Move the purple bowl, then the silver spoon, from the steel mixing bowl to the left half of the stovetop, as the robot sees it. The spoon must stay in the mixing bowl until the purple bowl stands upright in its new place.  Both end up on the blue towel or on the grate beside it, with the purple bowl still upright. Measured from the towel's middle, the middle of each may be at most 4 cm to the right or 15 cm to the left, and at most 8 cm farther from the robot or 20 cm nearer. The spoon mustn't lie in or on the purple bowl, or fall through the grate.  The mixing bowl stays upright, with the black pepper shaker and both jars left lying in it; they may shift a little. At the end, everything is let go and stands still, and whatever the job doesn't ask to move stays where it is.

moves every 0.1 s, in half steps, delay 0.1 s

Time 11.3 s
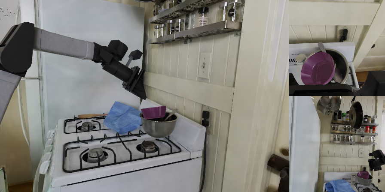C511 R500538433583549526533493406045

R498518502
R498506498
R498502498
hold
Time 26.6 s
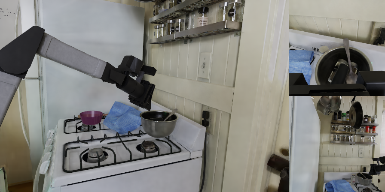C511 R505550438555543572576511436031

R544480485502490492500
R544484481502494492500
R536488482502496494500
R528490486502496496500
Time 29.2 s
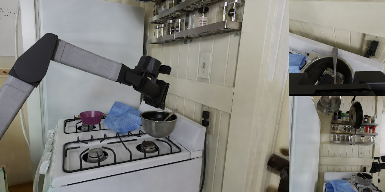C511 R520548434552538576581507442025

R527516558500504494500
R525512556500506494500
R531506556502508492500
R537508558502510492500
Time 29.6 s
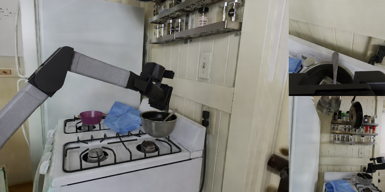C511 R525553443552537577581505442025

R529522558500508494500
R521538548498508500500
R517544538496508502500
R510546524496506504500
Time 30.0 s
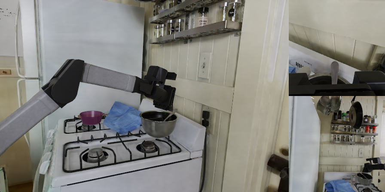C511 R532555452556534576580501441025

R504544516496506504500
R500538510496506506500
R498532510498504506500
R496524510
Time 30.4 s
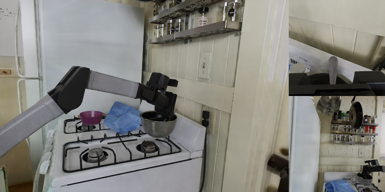C511 R533563453555538574580501440025

R496518510
R496512510
R496510510
R494510510
R496510510
R496508510
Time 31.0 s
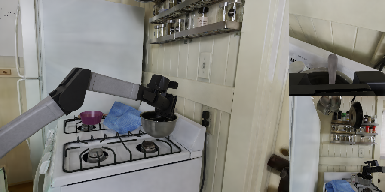C511 R533564453555538574580502440025

R494512508498504504495
R494510506498504502495
R496504504500502502490
R498500500500502500491
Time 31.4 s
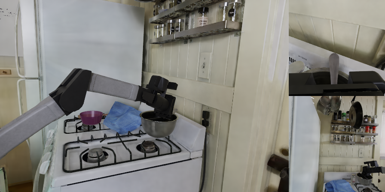C511 R533566454556539573579502439017

R498500498500500500495
R500500498500500500494
R498500498500500500495
R498500498500500500495
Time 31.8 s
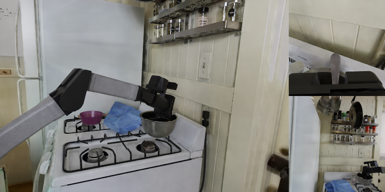C511 R533566454556539573579502438011

R498500498500500500505
hold
R498488498
R496474496502500498500
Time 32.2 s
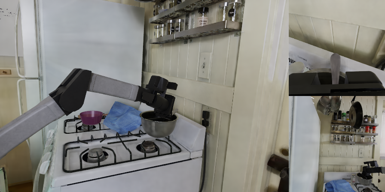C511 R533566455557538573579502438010

R496444496504500494500
R494418496506500490500
R494386494510500486500
R490356492514500482500
R490340492514500480500
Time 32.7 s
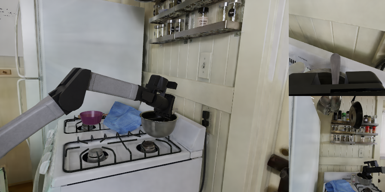C511 R533564454557537573579502438010

R490340492516500480500
R492364492514500482500
R492384494512500484500
R494408496510500486500
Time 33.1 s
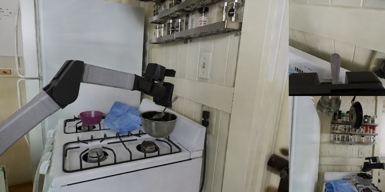C511 R532550454559531575579500438010

R496420496508500488500
R496424496508500490500
R494424496508500490500
R494426496508500490500
R496426496508500490500
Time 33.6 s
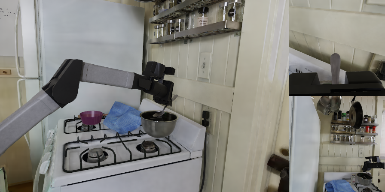C511 R532549454559530575579500438010

R496430496506500490500
R496446496506500492500
R500466500504500494500
R502486500
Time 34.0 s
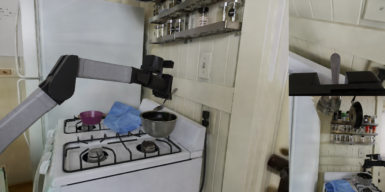C511 R531541453560526576579498438010

R504500502
R504506502
R504506502
R502506502
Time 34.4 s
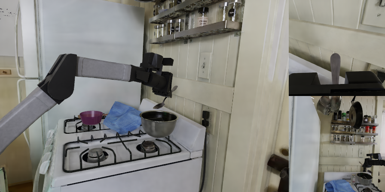C511 R531539453560525576579498438010

R502510502
R502512502
R502512502
R502512500
R502512502
R502512500
R478512520
R457514539498500504500
R433520553496500506500
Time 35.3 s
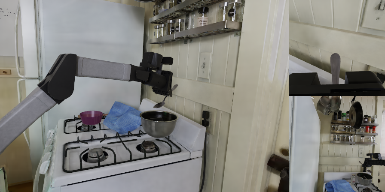C511 R531537454561523576578497438010

R419524557496500510500
R419512551498502510500
R444490525500506506500
R450474519502508502500
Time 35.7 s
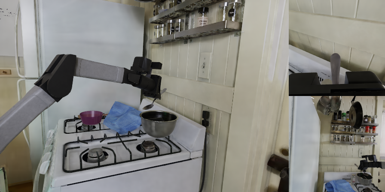C511 R518544466558528577580499440010

R446472521504508502500
R436480529502508504500
R442488525500506504500
R438498531500504506500
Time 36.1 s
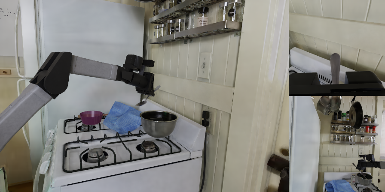C511 R511541473560527576579499438010

R438502529500506506500
R436504531500508506500
R448502521498506506500
R448506527500506506500
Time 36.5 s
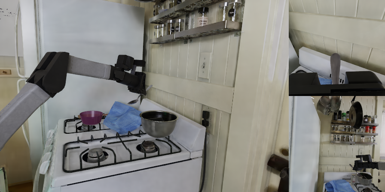C511 R502542480560527575578500438010

R450514531500506506500
R447520539500508506500
R456522533500506506500
R459534539500506506500
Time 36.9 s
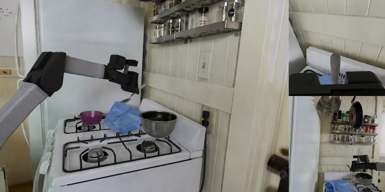C511 R491542487560527575578502437010

R465556542498506506500
R467572548498508508500
R461586555498506508500
R459588557498504508500
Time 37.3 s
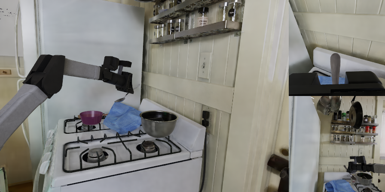C511 R484545495561526575577504436010

R469574542498504506500
R473570540500506506500
R475566542502506504500
R477572542500506504500
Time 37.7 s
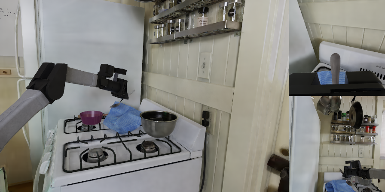C511 R478554503561527575577505436010

R476582536496504506500
R484572522496504506500
R492570510492504506500
R500562504492504506500
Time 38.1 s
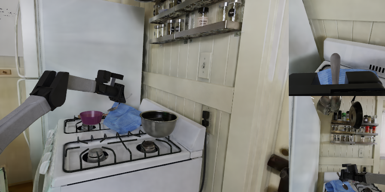C511 R473561509561526575576506436010

R502558502492504504500
R498554500494502504500
R498556498492502506500
R496558498492500506500
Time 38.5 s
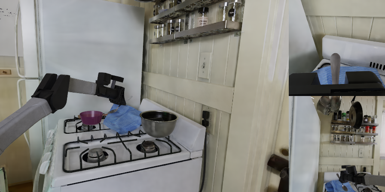C511 R474564510562527574575506434010

R496564498490500506500
R496568498490500506500
R496570498488500506500
R496568498490500506500
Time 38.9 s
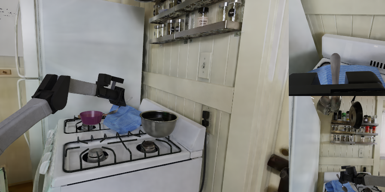C511 R474566510562528573575506434010

R496558498490500504500
R496546498492500504500
R496542498494500504500
R496540498494500504500
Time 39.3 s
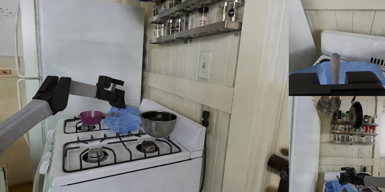C511 R474569510562530573575506434010

R496540498494500504500
R496540498494500504500
R496538498494500504500
R496530498494500502500
R496518498
R498506498
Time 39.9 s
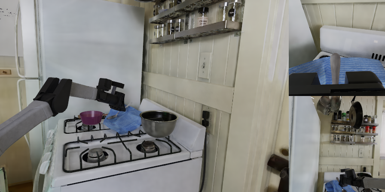C511 R473574510561532572575505434010

hold
hold
hold
R502500498500500500514
